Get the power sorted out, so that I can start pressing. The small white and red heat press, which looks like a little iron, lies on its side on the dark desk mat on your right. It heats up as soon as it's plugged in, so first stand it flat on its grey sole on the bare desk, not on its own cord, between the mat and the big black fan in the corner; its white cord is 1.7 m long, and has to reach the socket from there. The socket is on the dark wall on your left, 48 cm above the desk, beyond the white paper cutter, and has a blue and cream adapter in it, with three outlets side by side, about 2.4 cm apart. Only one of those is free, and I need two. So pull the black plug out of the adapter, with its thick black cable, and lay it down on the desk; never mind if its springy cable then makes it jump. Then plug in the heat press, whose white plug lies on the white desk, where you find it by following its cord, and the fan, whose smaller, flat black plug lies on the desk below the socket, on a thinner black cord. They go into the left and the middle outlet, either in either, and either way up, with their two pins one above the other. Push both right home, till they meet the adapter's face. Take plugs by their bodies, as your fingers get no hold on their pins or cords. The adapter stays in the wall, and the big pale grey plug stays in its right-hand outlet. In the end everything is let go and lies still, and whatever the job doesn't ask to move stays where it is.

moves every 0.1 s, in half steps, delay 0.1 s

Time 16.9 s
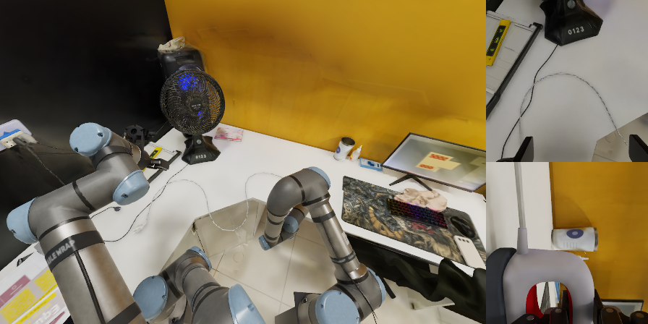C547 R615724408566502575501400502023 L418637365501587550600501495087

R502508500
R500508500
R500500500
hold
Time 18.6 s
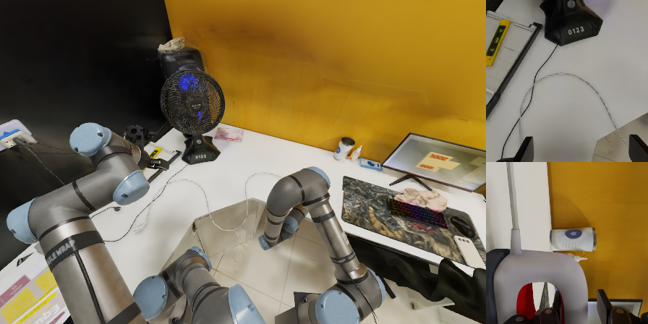C547 R615723408566501575501400501037 L418637365501587550600501495087

hold
hold
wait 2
R489504486 L476500507508494492467
R479508471 L453502512515486483467
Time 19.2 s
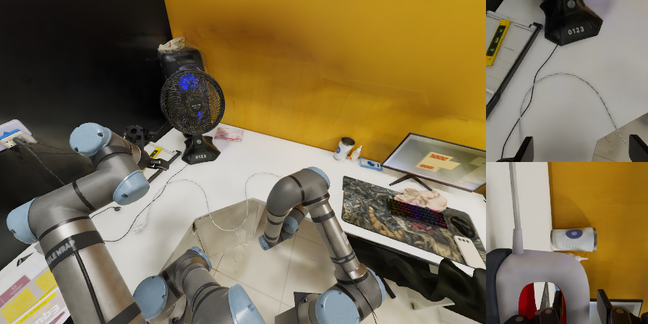C547 R615723408566501575501400501037 L418637365501587550600501495087

R458508448 L407504524529474467467
R441506429 L367506534540462454490
R428484417492496506500 L334506544551452444477
R424464411485494513500 L310504549557446435492
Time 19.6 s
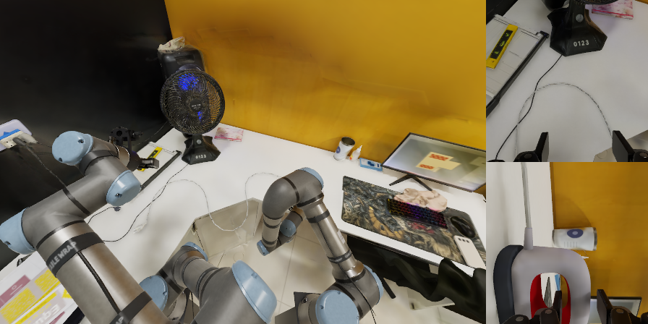C547 R610724401566502575501400501037 L407637368507579561599486506054

R439462429485494513500 L348502537546458450500
R447438442477490519500 L339502535548456448500
R466446453479492519500 L385500523534468462500
R466430457471488523500 L367502528540464456500
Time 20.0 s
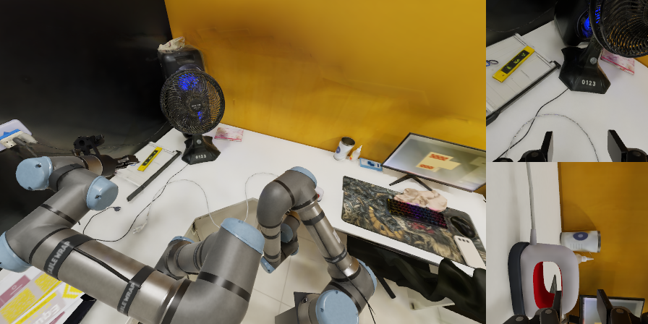C547 R602720394563511577506401509037 L389638373510565575592464518054

R476444461473490521500 L401502521531472467500
R480444461473490523500 L375500524536466460500
R482446463473492521500 L351498523542462452500
R489460470481494517500 L321492522548456446500
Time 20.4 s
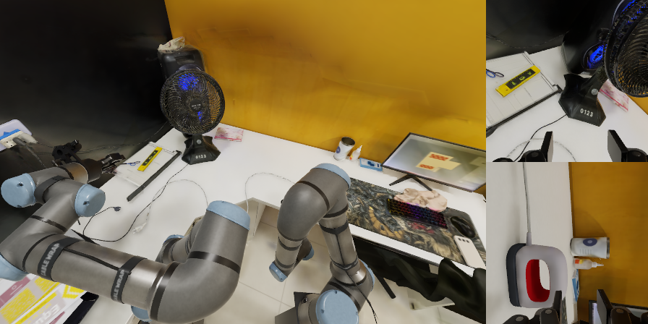C547 R598712390558525578514403520037 L375638376509551585582447523054

R493472478487496513500 L301488517553452440500
R497484486492498506500 L290484510553452440500
R498492492 L296480503551454444500
R498496496 L340484499540466454500
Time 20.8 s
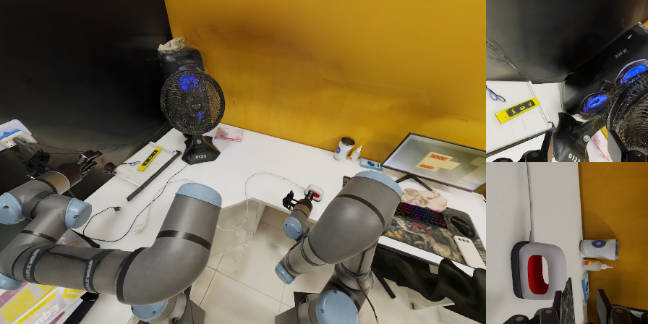C547 R597708387555533577519406527037 L348636379498529596559423524054

L350482495536468458500
L382488493531476467500
L373484490531474467500
L397486491525480473500
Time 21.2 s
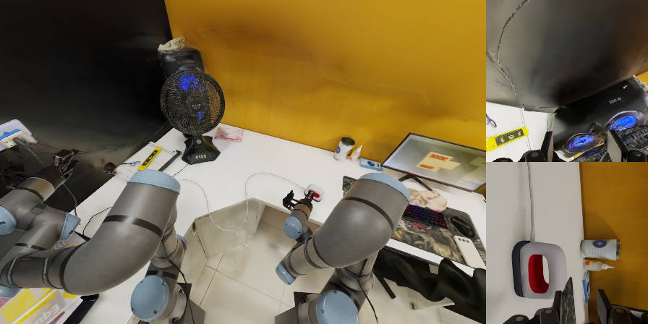C547 R597708387554534577520406528037 L331634378490516598542411519054

L373480486529474467500
L349476483534470462500
L323470478538466458500
L307466475542464456500
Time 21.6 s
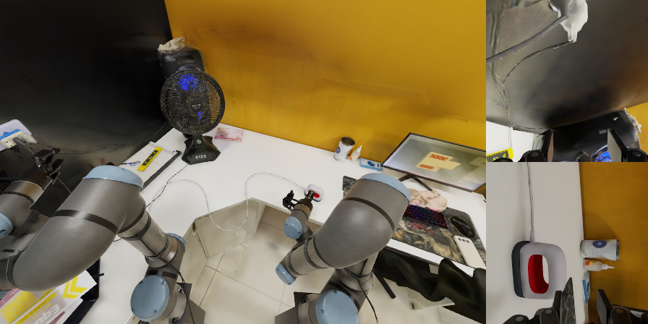C547 R597708387554534577520406527037 L315631377480506598528405512054

L323470476538468460500
L347472477532472464500
L395482483523482477500
L435488489515488485500
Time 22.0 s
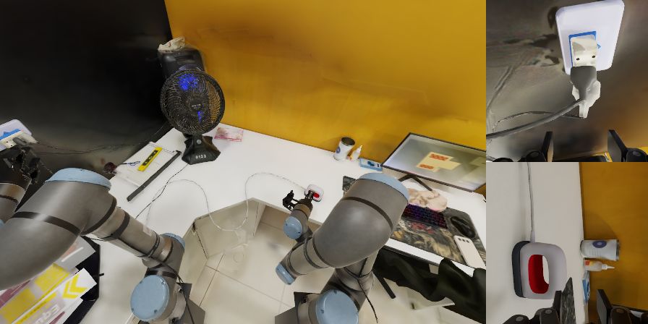C547 R597708387554534577520406528037 L297628374469497595513401501054

L464494494508494492500
L482498497504496496500
L490500498
L496500498
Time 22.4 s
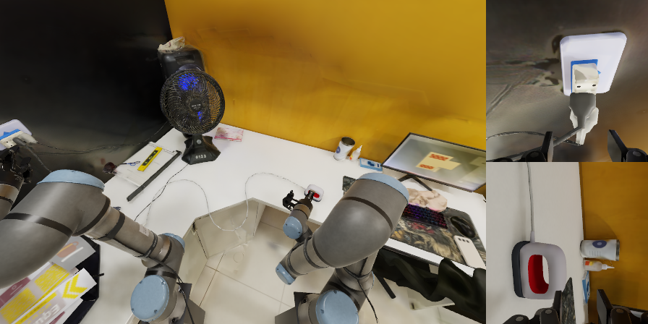C547 R597708387554534577520406527037 L291626373465494594508400497054

hold
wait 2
L490496510
L479490523
L468486536
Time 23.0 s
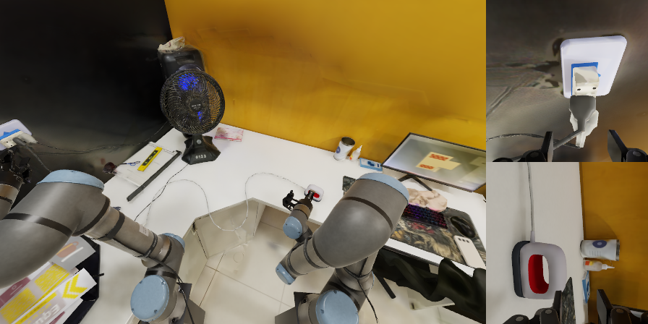C547 R597708387555534577520406528037 L290626373464494593508400497054

L458482546
L460484550
L462486552
L470490549
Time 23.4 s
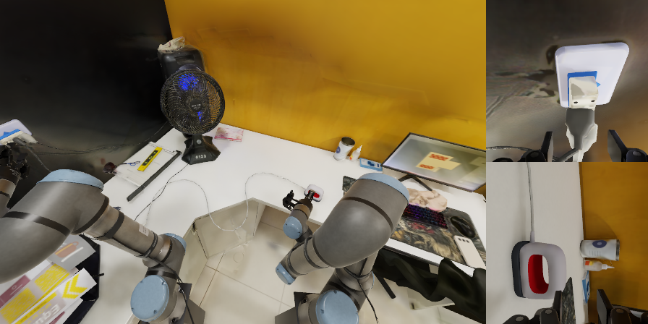C547 R597708387555534577520406527037 L285624379464494593508400497054

L476492547
L486496537
L491496524
L497498514
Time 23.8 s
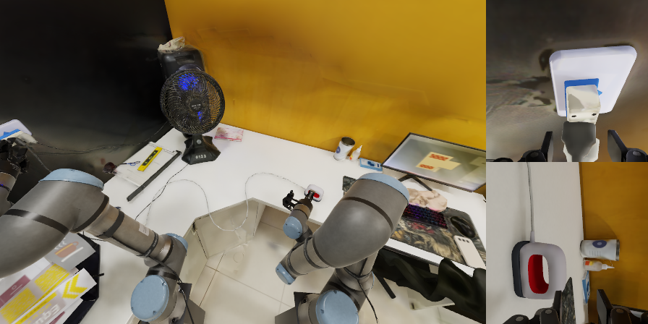C547 R597708387555534577520406527037 L282623383464494593508400497054

L498500508
L500500504500500500460
L500500504500500500460
L500500502500500500460
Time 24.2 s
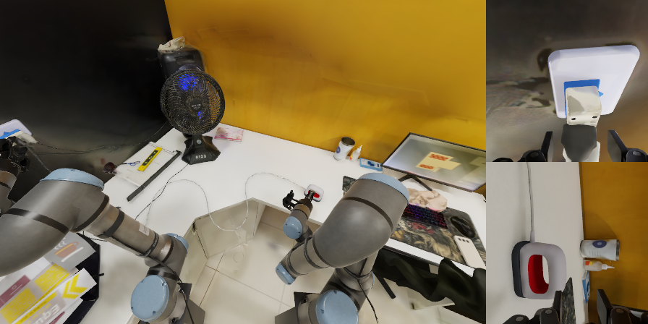C547 R597708387554534577520406527037 L282623385464494593508400497054

hold
L500500500500502500460
L500500500500502500466
L502500500500502500466
